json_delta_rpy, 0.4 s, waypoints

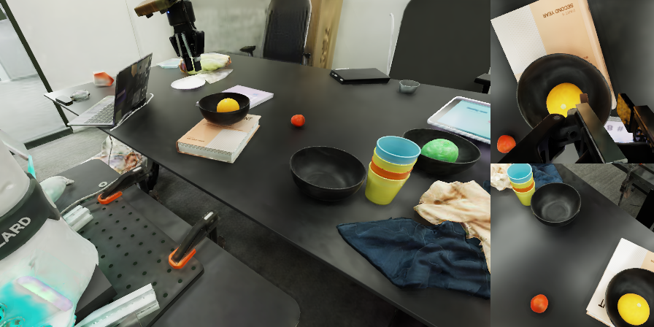R 528 307 217, 1 -17 -99, -1 99 -17, 35. Camera 57 -314 405, 60 54 -59, 65 -76 -2

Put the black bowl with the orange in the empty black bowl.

{"arm": {"position": {"x": 50.8, "y": 22.8, "z": -81.0}, "rotation": {"roll": -2.1, "pitch": 0.5, "yaw": -0.7}}}
